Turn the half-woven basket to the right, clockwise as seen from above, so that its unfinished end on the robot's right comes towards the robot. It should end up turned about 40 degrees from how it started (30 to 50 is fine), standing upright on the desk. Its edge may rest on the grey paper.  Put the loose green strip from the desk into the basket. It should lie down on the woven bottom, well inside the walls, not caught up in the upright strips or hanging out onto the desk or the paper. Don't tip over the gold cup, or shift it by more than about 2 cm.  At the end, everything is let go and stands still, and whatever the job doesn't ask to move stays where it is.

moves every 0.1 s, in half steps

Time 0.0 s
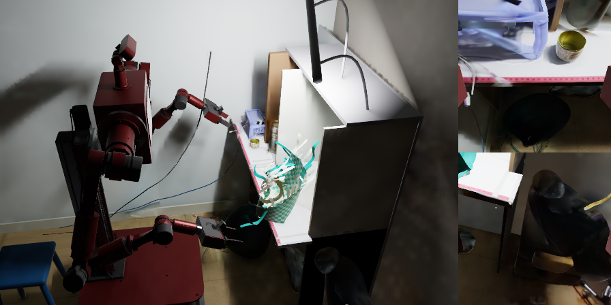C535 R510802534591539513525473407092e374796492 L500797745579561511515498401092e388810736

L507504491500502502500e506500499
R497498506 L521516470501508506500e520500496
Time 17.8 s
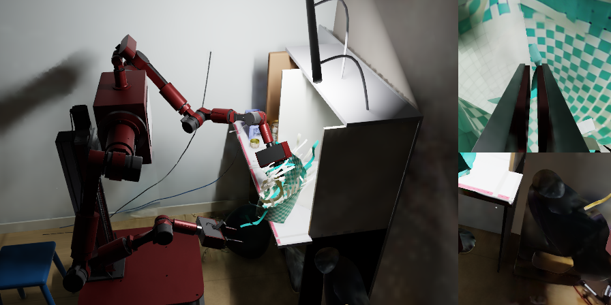C535 R510802534591539513525473407092e374796492 L560803624532574440570439462004e465762698

L502504496498504502497
L502504496
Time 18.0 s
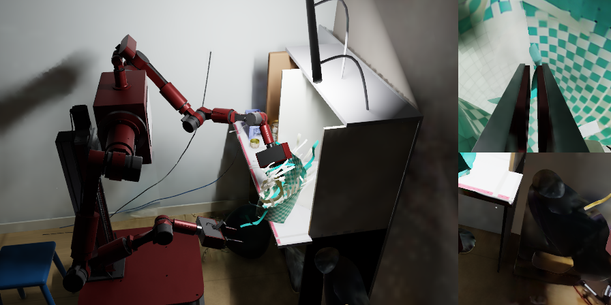C535 R510802534591539513525473407092e374796492 L560804624530574439570440462004e466762698

L502502496500502502497
L500504496
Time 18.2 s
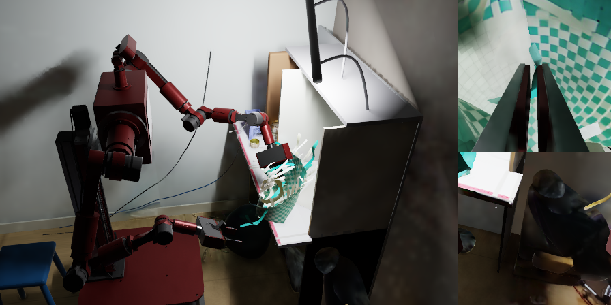C535 R510802534591539513525473407092e374796492 L560804623529574439570440461004e466760697

L502502496500502502497
L500504498500504504497
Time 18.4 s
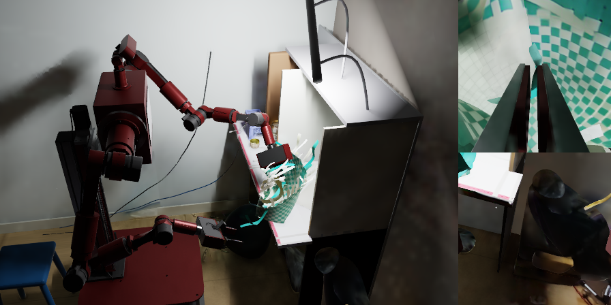C535 R510802534591539513525473407092e374796492 L560805623528574439571441461004e467759697

L502502498
L502502496498502502497
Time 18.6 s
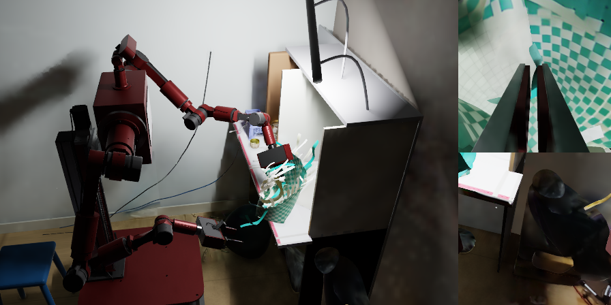C535 R510802534591539513525473407092e374796492 L560805623526574438571442460004e468757697

L500502496
L502502498500502502497
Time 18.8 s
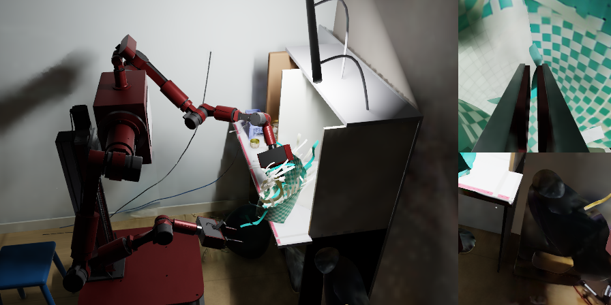C535 R510802534591539513525473407092e374796492 L560806622525574438571442460004e468756697

L500504496500504502497
hold
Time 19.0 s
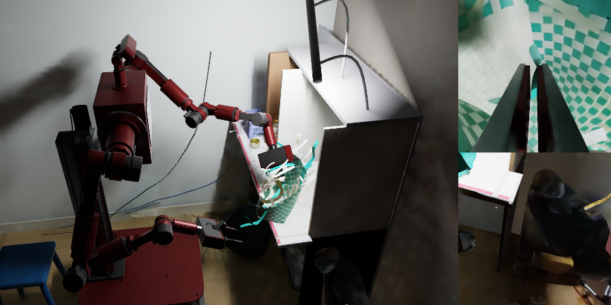C535 R510802534591539513525473407092e374796492 L560806622524574438571442459004e469755697

hold
hold
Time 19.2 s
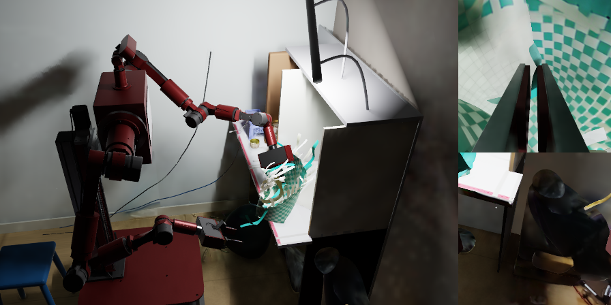C535 R510802534591539513525473407092e374796492 L560806622524574437571443459004e469755697

hold
hold
L502500500500500500514
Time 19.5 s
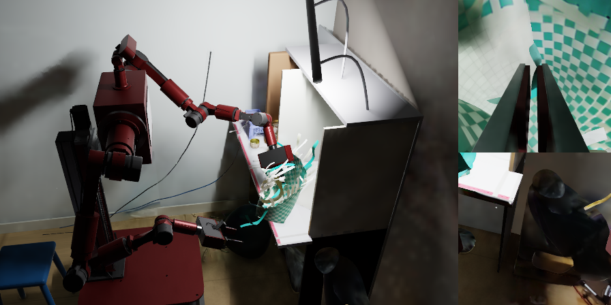C535 R510802534591539513525473407092e374796492 L560806622524574437571442459008e469754697

L502500500500500500513
hold
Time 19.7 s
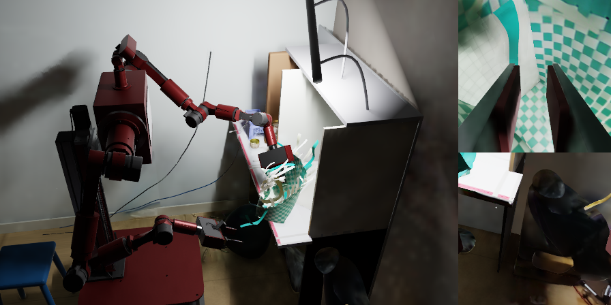C535 R510802534591539513525473407092e374796492 L560806622524574437571442459017e469754697

hold
hold
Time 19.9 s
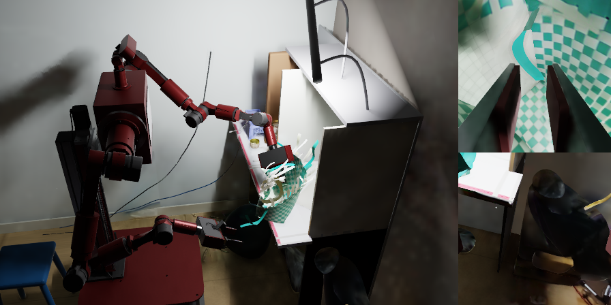C535 R510802534591539513525473407092e374796492 L560806622524574437571442459017e469754697

hold
hold
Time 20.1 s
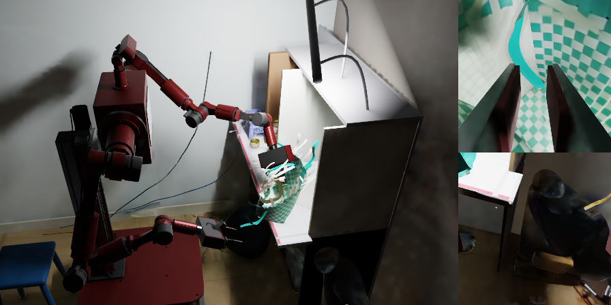C535 R510802534591539513525473407092e374796492 L560806622524574437571442459017e469754697

hold
hold
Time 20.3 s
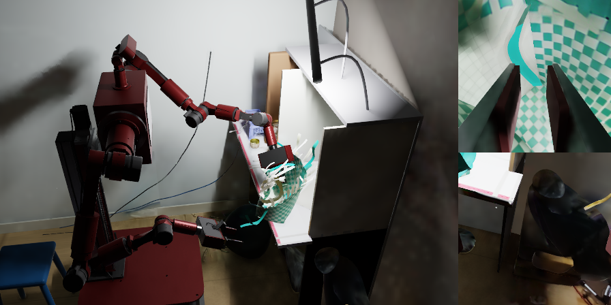C535 R510802534591539513525473407092e374796492 L560806622524574437571442459017e469754697

hold
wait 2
L494490503498498500500
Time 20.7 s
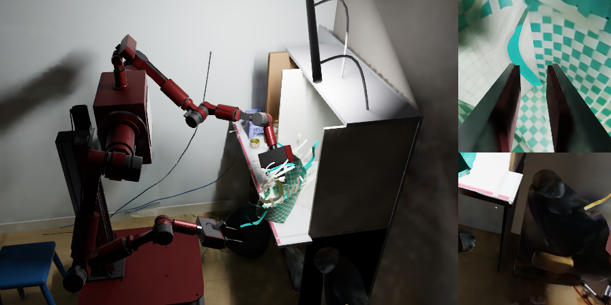C535 R510802534591539513525473407092e374796492 L560805622525574437571442460017e469755697

L489478507498496500500
L487480509498496502500
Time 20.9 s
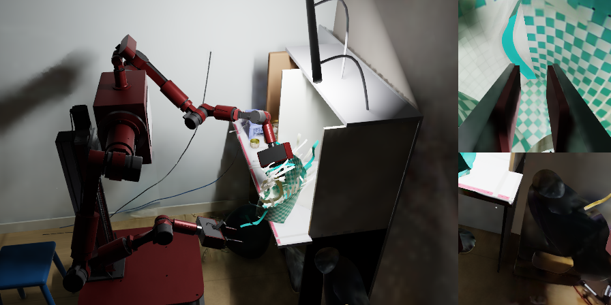C535 R510802534591539513525473407092e374796492 L559802622526573436571441461017e468758697

L489482511498494500500
L489478509498494500500
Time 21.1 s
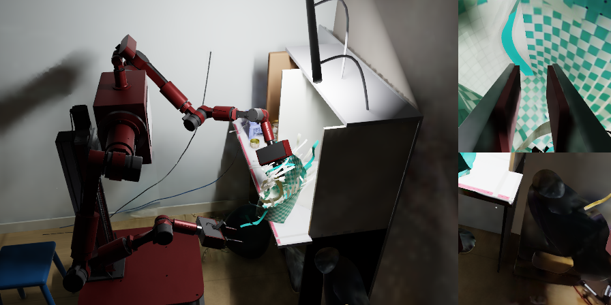C535 R510802534591539513525473407092e374796492 L558799623527572436572441464017e466760698

L487480509500496502500
L489478509500494500500
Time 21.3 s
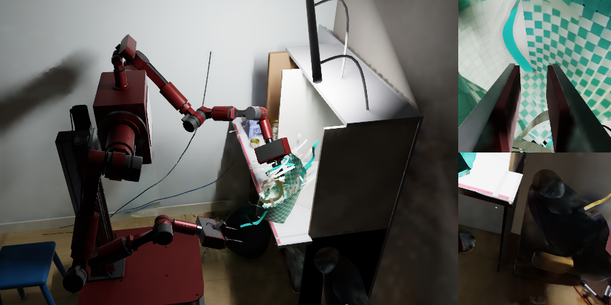C535 R510802534591539513525473407092e374796492 L557797624528572437573441465017e465762698

L493484507
L491486507498496500500
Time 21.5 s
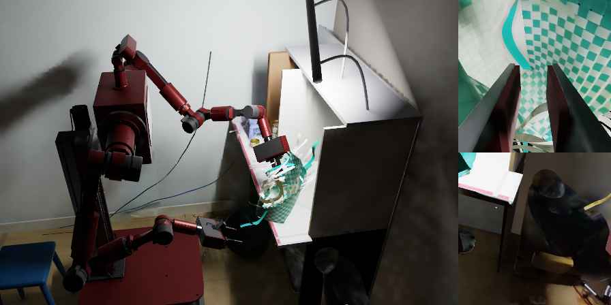C535 R510802534591539513525473407092e374796492 L556795624529572437573441466017e464764699

L489480509498494502500
L487480511498494502500
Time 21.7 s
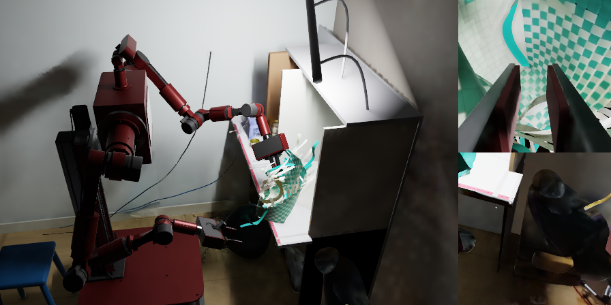C535 R510802534591539513525473407092e374796492 L555793625530571437574441469017e463765699

L489478511498494500500
L491484507
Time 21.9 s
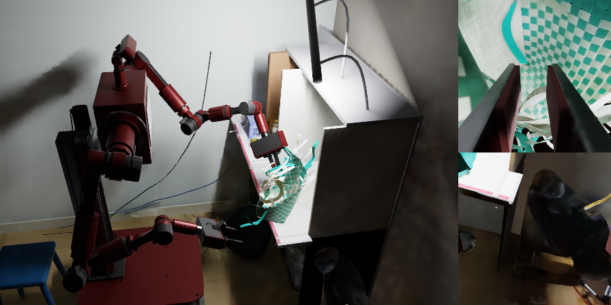C535 R510802534591539513525473407092e374796492 L554790626532571437575440470017e462767699

L489492513496488500500
L486494521492476501500
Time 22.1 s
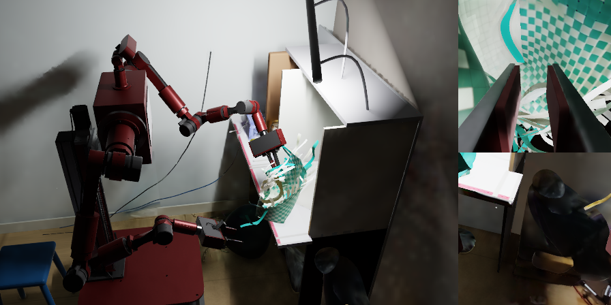C535 R510802534591539513525473407092e374796492 L553789628536569437576440477017e460770699

L486502517492480501500
L486502517492480499500
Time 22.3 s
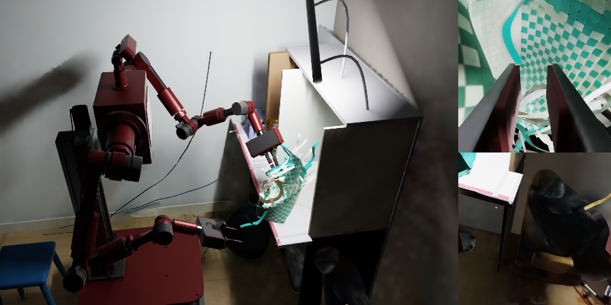C535 R510802534591539513525473407092e374796492 L552789630540568438578439484017e456775698

L484502521490474501500
L489504515494482501500
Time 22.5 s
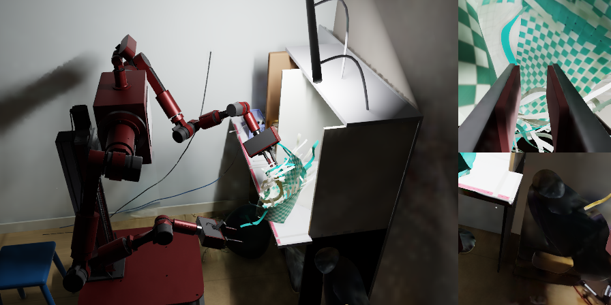C535 R510802534591539513525473407092e374796492 L550789632546566440579439493017e452779697

L489502515494482501500
L486500519492476501500
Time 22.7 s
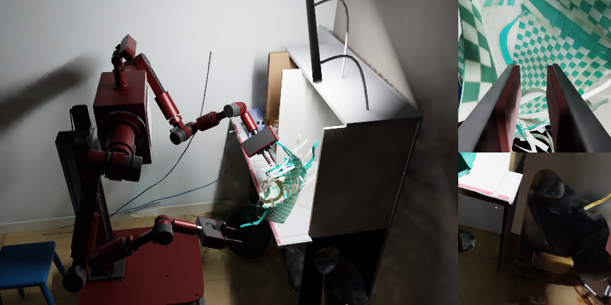C535 R510802534591539513525473407092e374796492 L550788634550564442579439501017e448782696

L487502513494482499500
L489504513494484499500
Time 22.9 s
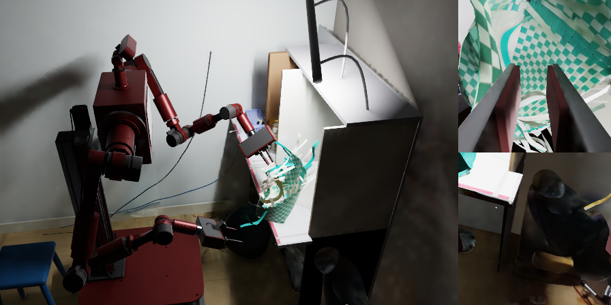C535 R510802534591539513525473407092e374796492 L548789636554563444579439507017e444785694

L488502517492480501500
L486500517492480501500
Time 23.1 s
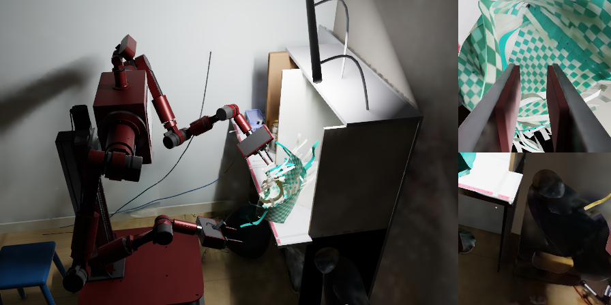C535 R510802534591539513525473407092e374796492 L547789638558562447578440515017e441787692

L491500507496490502500
L492506501498494500517
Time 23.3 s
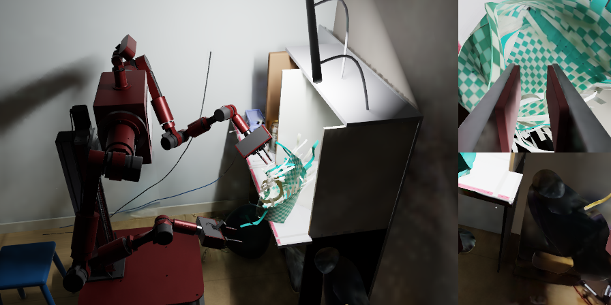C535 R510802534591539513525473407092e374796492 L546789638560561448578440519023e439788691

L488506501498494500517
L484508500
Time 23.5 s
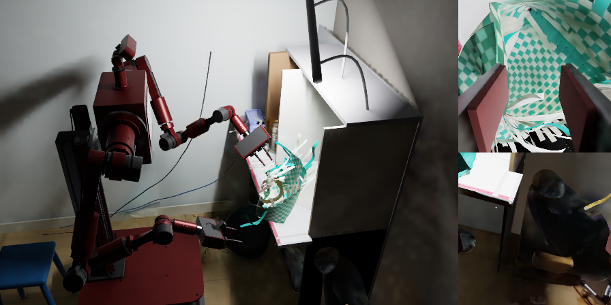C535 R510802534591539513525473407092e374796492 L545789638561560448577440520034e437789690

L488506501498496500500
L490506501
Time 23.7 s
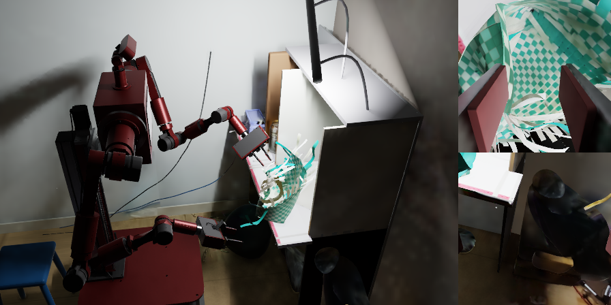C535 R510802534591539513525473407092e374796492 L544790638561560449577440522034e435790689

L490506501498496502500
L490504501
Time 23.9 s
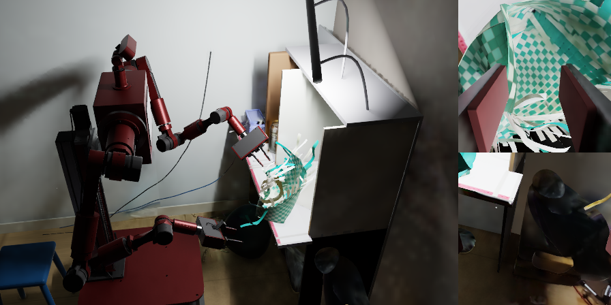C535 R510802534591539513525473407092e374796492 L543790638562560449577441523034e434791689

L492504501
L494504499
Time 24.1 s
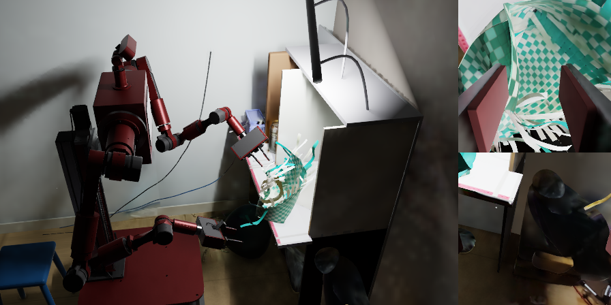C535 R510802534591539513525473407092e374796492 L542791638562560449577441524034e433791688

L494504499
L494504499
